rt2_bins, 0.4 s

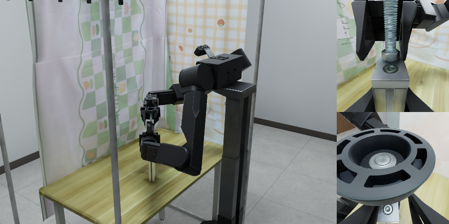R 284 183 321, -51 77 -39, 83 56 0, 43. L 272 186 266, 55 -83 0, -83 -55 0, 30. Camera -742 1464 979, 54 -77 -34, -82 -58 0

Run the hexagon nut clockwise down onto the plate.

0 120 128 132 130 126 149 144 128 128 128 128 128 128 255
